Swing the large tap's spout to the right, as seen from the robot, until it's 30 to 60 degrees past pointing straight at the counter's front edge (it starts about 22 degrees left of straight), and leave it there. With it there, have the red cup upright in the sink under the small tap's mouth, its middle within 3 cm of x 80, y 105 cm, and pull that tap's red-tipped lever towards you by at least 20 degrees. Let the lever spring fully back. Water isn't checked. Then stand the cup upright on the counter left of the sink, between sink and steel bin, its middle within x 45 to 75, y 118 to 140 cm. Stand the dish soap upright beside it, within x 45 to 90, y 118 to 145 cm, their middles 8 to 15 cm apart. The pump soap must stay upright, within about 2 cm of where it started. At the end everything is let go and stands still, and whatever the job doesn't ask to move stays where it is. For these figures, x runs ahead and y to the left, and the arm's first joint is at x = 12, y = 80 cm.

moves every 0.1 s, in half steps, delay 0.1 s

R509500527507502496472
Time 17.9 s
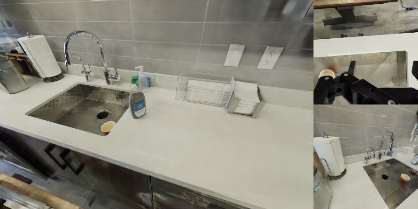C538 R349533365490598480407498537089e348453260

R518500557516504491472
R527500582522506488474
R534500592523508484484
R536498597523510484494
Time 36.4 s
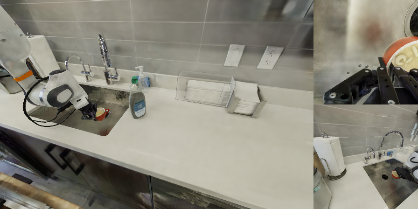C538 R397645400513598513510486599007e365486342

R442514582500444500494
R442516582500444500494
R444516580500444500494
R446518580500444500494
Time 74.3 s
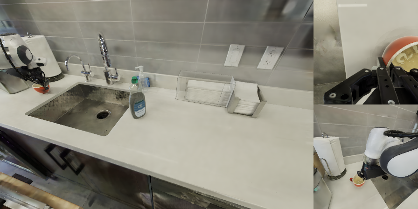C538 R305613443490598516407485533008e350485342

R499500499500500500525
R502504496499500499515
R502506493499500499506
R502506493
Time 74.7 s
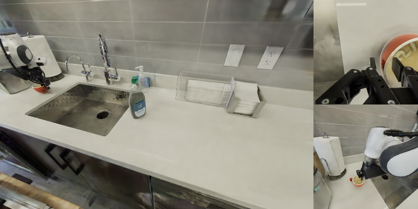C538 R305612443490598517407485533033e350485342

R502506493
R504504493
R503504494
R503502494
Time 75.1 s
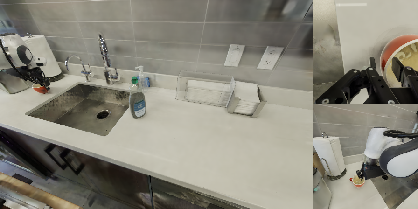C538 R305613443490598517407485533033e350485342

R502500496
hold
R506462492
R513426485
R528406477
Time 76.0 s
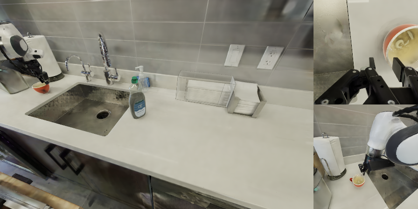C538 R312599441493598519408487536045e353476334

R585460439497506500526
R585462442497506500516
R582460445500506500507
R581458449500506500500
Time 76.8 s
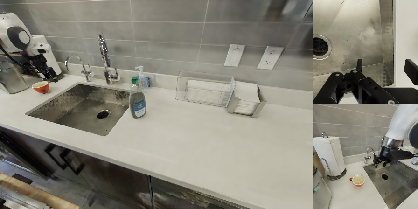C538 R338590429500598518411492545070e358465320

R584460455504506499500
R582458456506506500500
R581460455506506500500
R581460455506504500500
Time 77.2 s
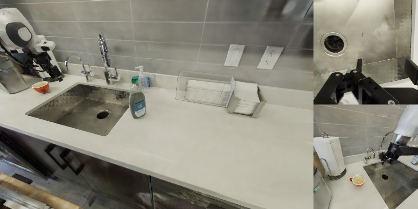C538 R351586424502598518413493549070e359460313

R582460456504504499500
R581460457504504499500
R581460457504506499500
R581460457504506499500
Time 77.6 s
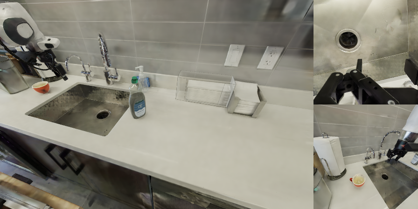C538 R366581418505598519416494554070e360457305

R581460457504506499500
R581460457504504499500
R579462459504504499500
R579462459503504497500
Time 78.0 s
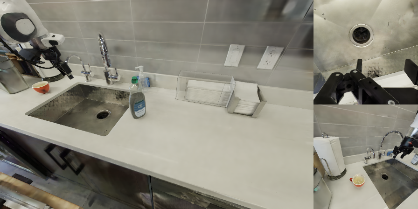C538 R377577414508598520418495557070e360455300

R579462459503504497500
R578462457501504499500
R579462456501504499500
R579462456501504499500
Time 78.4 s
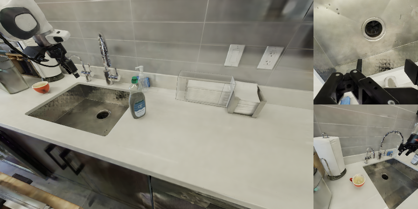C538 R390573409511597521421496561070e360454295

R579462456501506499500
R578464457501506499500
R576464456
R576464459501504499500
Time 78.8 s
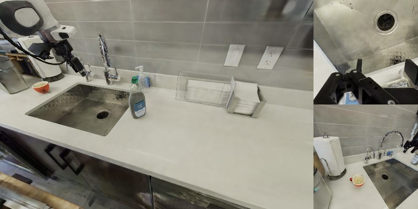C538 R405568403515597521424497565070e360453291

R576464459501504499500
R576464459501504499500
R576466459501504499500
R578468460501504499500
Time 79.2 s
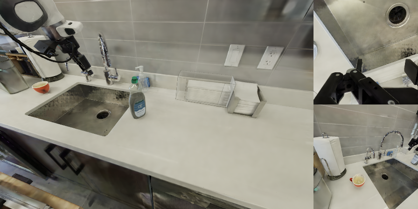C538 R416565398517596522427498568070e360452288

R579470462501504499500
R579474462501504499500
R582476464501504499500
R583478466501504499500
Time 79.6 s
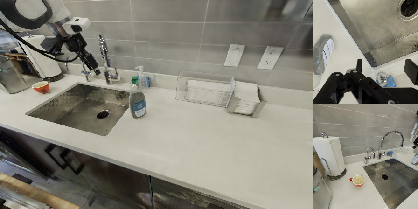C538 R430562391520596521431498572070e361452286

R586478469501504499500
R587482470501504499500
R589486475500504497500
R590492476500504497500
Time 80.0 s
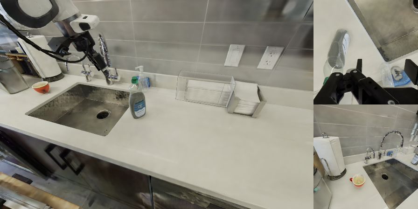C538 R441560386522595521434499575070e362452285

R593498479500504497500
R570500490
R568502494503500497500
R564500495503500497500
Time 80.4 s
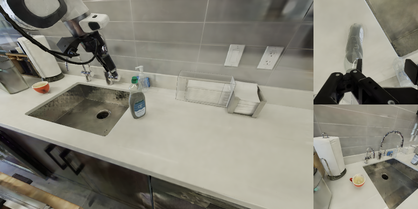C538 R451560381524595520437500578070e365452286

R562500496
R550498500
R545498504503498497500
R541498506
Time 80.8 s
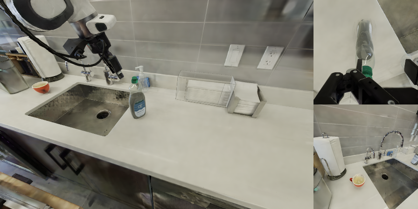C538 R458560378526595519439500579070e367453287

R539498507
R538498505503498497500
R537498507
R534498507
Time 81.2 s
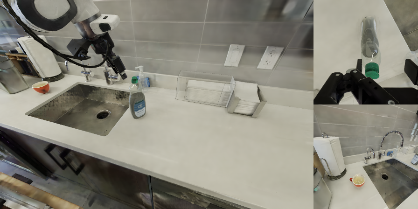C538 R461560377527594519440501580070e368453288

R534498507
R532498505503498500500
R527498508
R521498511
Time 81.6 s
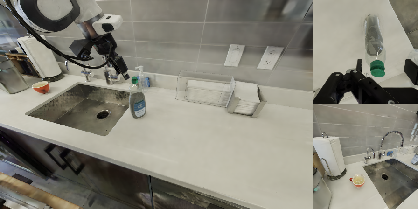C538 R464560376527594519441501581070e369453289

R517498512
R515498513503494500500
R514498512
R508500509
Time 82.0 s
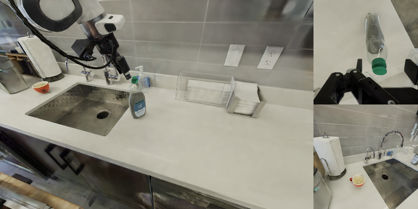C538 R466560377527594520440500580070e370454289

R503500506
R498500504
hold
hold
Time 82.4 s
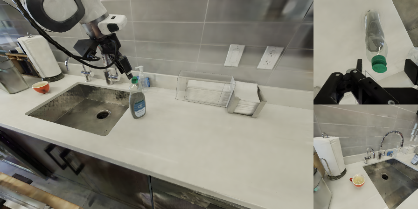C538 R466560378527594521439500579070e370454290

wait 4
R506518503500498500500
R514538509500494500500
R521556513500492500500
R528570515500490500500
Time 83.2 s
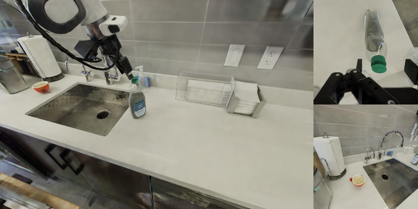C538 R467563379526594522437499578070e372455292

R531574518499490499500
R533574521499490499500
R529568522499492499500
R526562522
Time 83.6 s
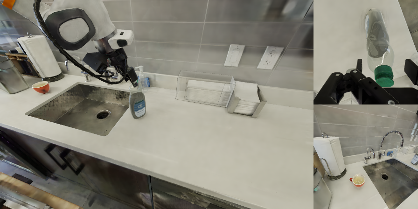C538 R471573380525594523434500575070e377457298

R521546519
R515534516
R511518512
R507510507
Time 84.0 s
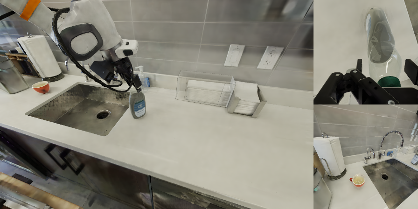C538 R473580382525594523433500574070e381460302

R505504506500500500460
R503502506500500500460
R501502504500500500460
R501504504500500500460
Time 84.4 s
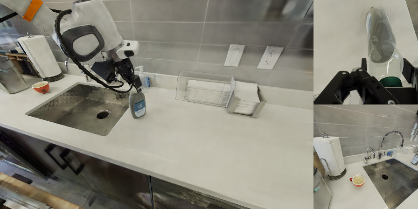C538 R473580382526594523433500574048e382460303

R501504504500500500460
R501506501499500501460
R501506501499500501460
R500506500499500501460
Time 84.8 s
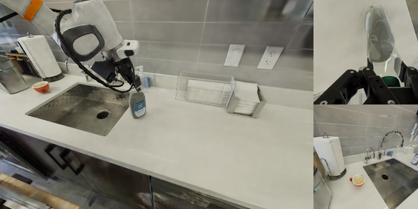C538 R474579383526594523433500574041e382460303

R500506500
R499506499
R499506499
R497506497
R497490497
R497474497
R496460496
R496444496
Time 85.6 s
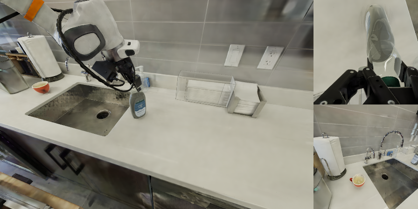C538 R474579383525594523433500574041e382461303

R497444497
R500446497
R499448496
R499452496
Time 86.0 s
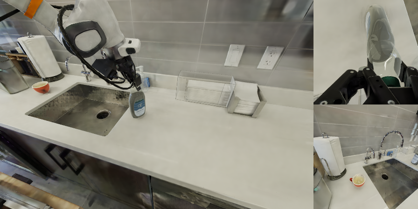C538 R474578384524595522433500574040e382460303

R497454494
R497454494
R497458494
R497468494
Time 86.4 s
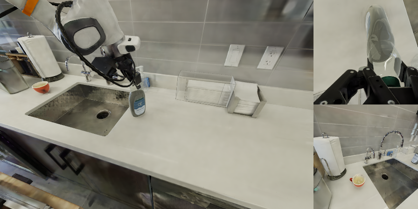C538 R474574384524594523433499574040e381460301

R496484493
R495500494
R494510497
R497512500
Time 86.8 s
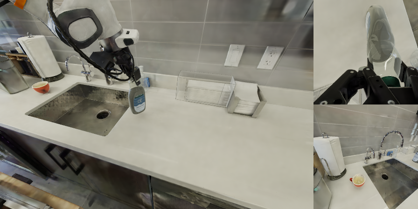C538 R473572382525594522433500574040e379458299

R500508503
R504502504
R507500504
R507500504
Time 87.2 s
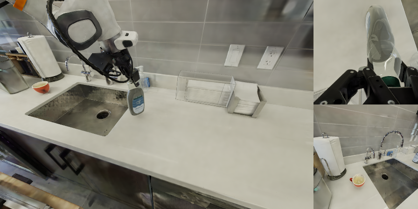C538 R473572382525594522433500574040e379458299

R507500504
R505502506
R504502504
R504504504
R503504503
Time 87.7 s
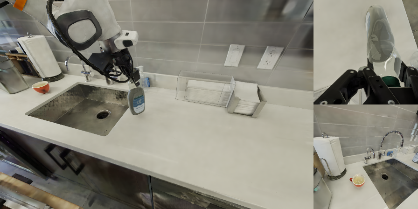C538 R473572382525594523433500574040e379458300

R503502503
hold
hold
hold
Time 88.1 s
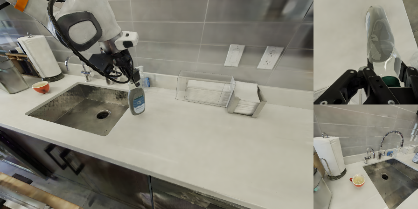C538 R473573383525594523433500574040e379458300

hold
R473494506500498500490
R444492511500496500490
R417488514
R396482512501494501490
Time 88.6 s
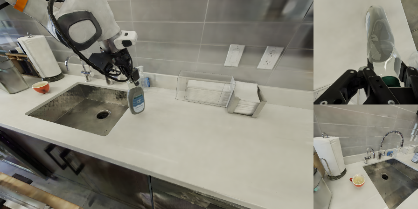C538 R470573385525594522432501573040e378458299

R387478505501494501490
R384476499503492500490
R386476495501494499490
R387478493501494499490
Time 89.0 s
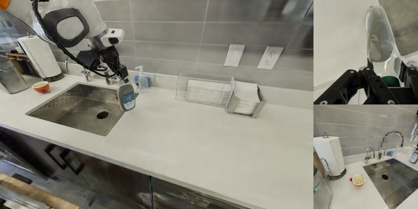C538 R456571390524594524429500571040e372456297

R387480493500494500490
R388482495501494501490
R388484495501494501490
R391484495500494500490
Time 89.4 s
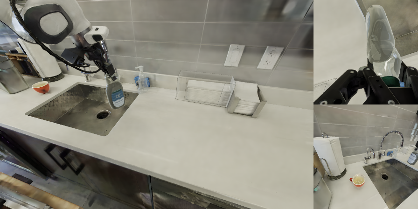C538 R439569393523594525427500568040e366454292

R393486494500494500490
R393486494500494500490
R394488492500494500490
R396490491
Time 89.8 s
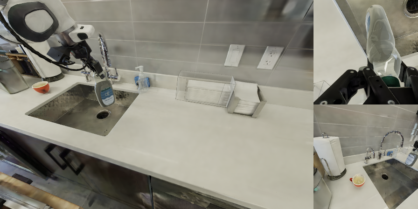C538 R426568395522594526425499566040e362453289

R396492491499494499490
R396492491499494499490
R397494490499494499490
R398494491499494499490
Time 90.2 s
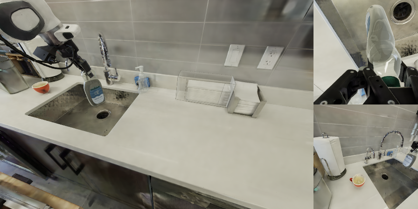C538 R411568398521594527422499563040e358452286

R400494490
R403494490499494499490
R403496490499494499490
R406496490499494499490
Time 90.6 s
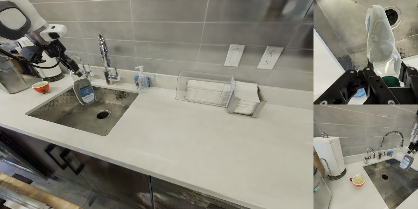C538 R396568401520594529420498560040e355452284

R406496490497496497490
R407496491497496497490
R408496490496496498490
R410496491496496498490
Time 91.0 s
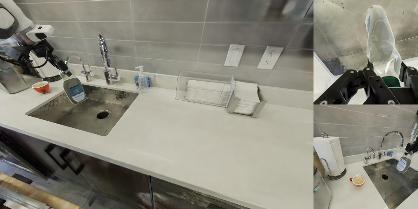C538 R379568403518594530418498557040e353452283

R411496490497496497490
R412494494496494496490
R412494494496494496490
R414494499496496496490
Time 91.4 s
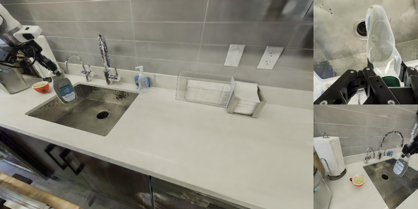C538 R366569405517594530416498554040e351452283

R414492501497496497490
R414494504497496497490
R413496507497496497490
R415500509494496497490
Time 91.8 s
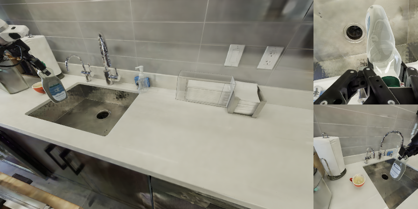C538 R352568406516594531414498552040e349452284

R415502511494496497490
R413504513494494497490
R412504514496494498490
R412504514496496498490
